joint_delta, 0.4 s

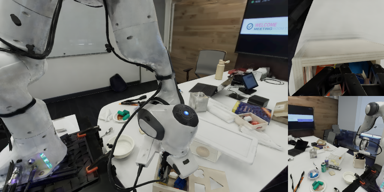R joints -27 35 -5 -133 42 158 -24, 384 -236 99, 3 23 -97, 75 64 18, 29. Camera 124 -517 628, 47 77 -43, 85 -52 -1

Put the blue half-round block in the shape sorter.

R500502502496501514499515
